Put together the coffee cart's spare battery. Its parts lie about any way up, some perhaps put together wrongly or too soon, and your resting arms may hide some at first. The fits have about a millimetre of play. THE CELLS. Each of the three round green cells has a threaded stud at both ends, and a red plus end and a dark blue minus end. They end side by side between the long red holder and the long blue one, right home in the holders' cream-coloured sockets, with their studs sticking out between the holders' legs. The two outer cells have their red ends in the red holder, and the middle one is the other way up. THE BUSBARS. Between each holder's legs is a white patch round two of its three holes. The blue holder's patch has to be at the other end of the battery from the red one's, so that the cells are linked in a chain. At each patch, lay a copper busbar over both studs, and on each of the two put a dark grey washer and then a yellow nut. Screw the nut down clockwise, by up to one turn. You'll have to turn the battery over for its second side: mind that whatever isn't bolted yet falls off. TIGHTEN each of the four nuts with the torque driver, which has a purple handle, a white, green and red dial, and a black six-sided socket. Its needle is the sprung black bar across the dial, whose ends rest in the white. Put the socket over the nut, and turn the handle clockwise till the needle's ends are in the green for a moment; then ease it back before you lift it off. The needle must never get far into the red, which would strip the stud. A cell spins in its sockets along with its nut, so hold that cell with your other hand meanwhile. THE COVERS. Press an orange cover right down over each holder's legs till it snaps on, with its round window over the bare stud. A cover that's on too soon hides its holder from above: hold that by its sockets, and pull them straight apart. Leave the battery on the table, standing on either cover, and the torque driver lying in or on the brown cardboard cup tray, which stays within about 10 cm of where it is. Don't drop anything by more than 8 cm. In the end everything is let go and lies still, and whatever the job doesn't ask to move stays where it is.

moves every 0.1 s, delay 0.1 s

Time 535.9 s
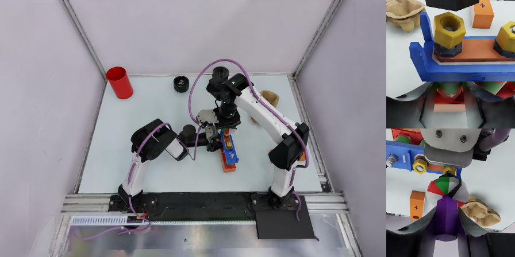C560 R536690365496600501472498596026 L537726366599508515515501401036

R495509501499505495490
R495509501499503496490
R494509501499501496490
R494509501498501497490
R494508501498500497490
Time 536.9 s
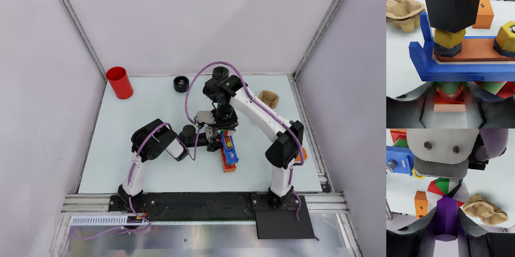C560 R535693365501600500477500597026 L537726366599508515515502401036

R500498501
hold
hold
hold
hold
R500501499
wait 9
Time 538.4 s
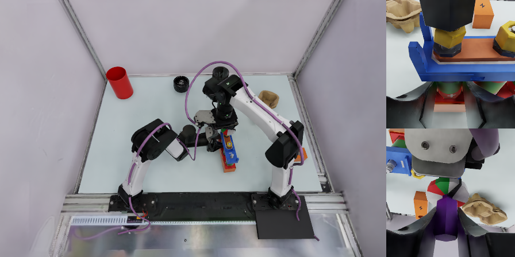C560 R535693365500600500477500597026 L537726365599508515515502401036

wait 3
R499499499
R499499499
R499498499
hold
hold
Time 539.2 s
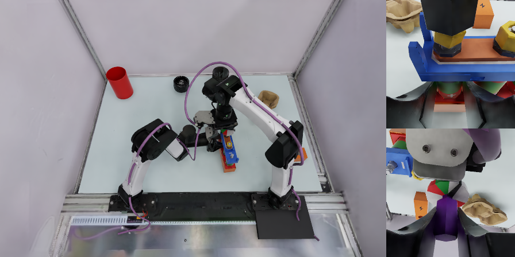C560 R535693365500600500477500597026 L537726365599508515515502401036

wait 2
R500500500
R500501500
R500503500
R500504500
R500505500
R500505500
R500504501
R500504500
R499502500
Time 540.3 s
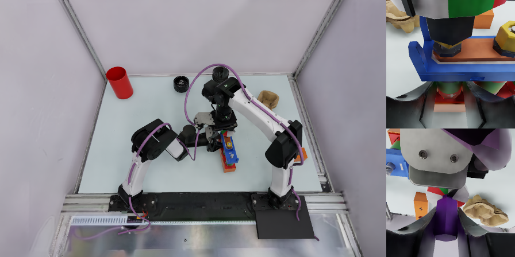C560 R535695365502600500477501597026 L537726365599508515515502401036

R500503500
R500502500
R499502500
R499502500
hold
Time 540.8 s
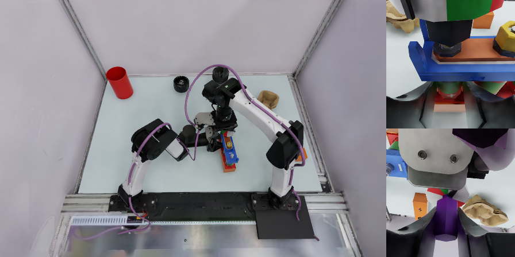C560 R535696365501600501477499597026 L537726365599508515515502401036

hold
hold
hold
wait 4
R499499495500517501490
R499499491499534501490
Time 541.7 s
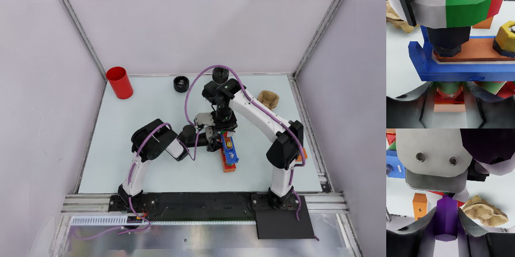C560 R535696365501600501477499597026 L537726365599508515515502401036

R498500492499554501490
R497500493498568502490
R496501494497570502490
R494503495496568502490
R493506496495564502490
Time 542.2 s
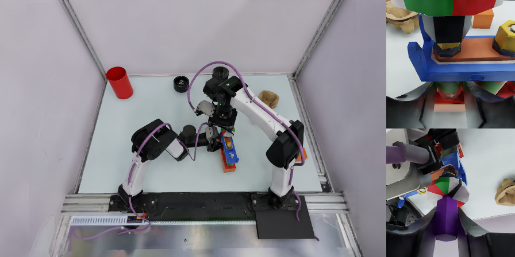C560 R535695364500600505537495593026 L538725365599508515515503401036

R492506497495562502490
R491507498495561503490
R491506500495560503490
R491506502495560503490
R490506503495560503490
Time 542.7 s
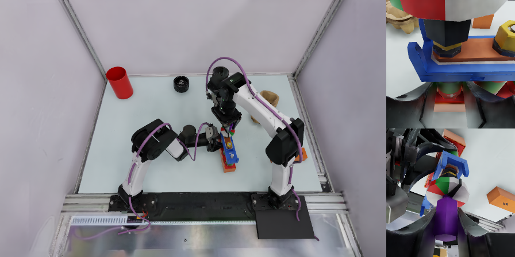C560 R535695364501600505585497552026 L538725365599508515515503401036

R490506503496560503490
R490507504496560503490
R491507503496561503490
R493506504497561504490
R493504505498561504490
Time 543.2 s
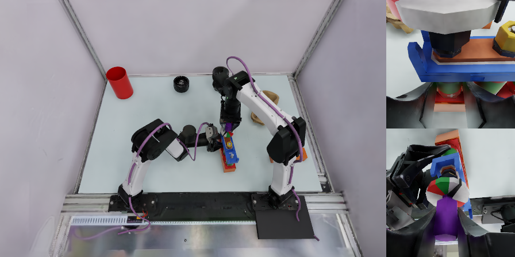C560 R535697364502600502598498479026 L538725365599508515515503401036

R493501505499561504490
R494501506499561504490
R495502506499561504490
R497502504499555504490
R498502503499549503490
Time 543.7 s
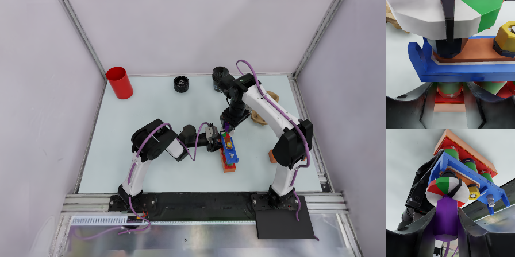C560 R535697364502600501561500421026 L538725365599508515515503401036

R499502500498535503490
R500502499498524502490
R499502499498514502490
R499502499498508501490
R499502499498504501490
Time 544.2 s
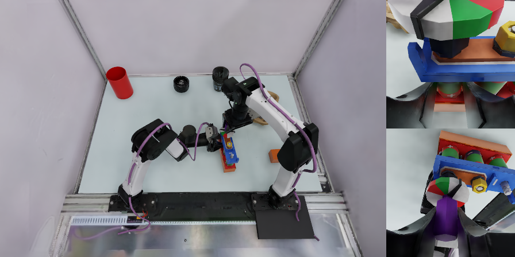C560 R535698364501600502530502405026 L538725365599508515515502401036

R499502499498502501490
hold
hold
hold
hold
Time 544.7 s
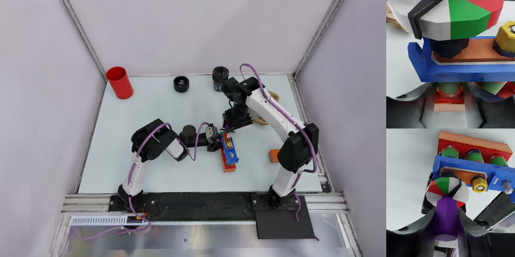C560 R535698364501600502528502404026 L538725365599508515515502401036

hold
hold
hold
hold
hold
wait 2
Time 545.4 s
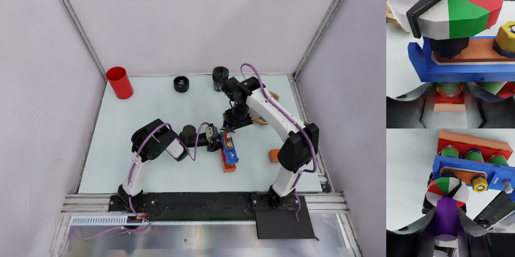C560 R535698364500600501527501404026 L538725365599508515515502401036

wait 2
R502495497498500499490
R504489494497500498490
R504484494497499498490
R504478494497499498490
R504479494499485498490
R504481494500472499490
R508489497503454497490
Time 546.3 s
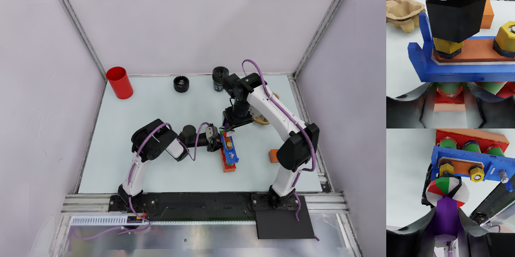C560 R534693363497600499531500405026 L538725365599508515515502401036

R509494501504441496490
R511497503506432495490
R512497504507428495490
R514496504507426495490
R514495503508425495490
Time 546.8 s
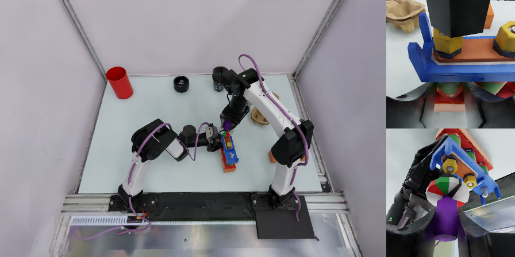C560 R534692363495600498577502437026 L538725365599508515515502401036

R513495504508424495490
R512496505508423495490
R511495509509423495490
R509495512509423495490
R509495512509423494490
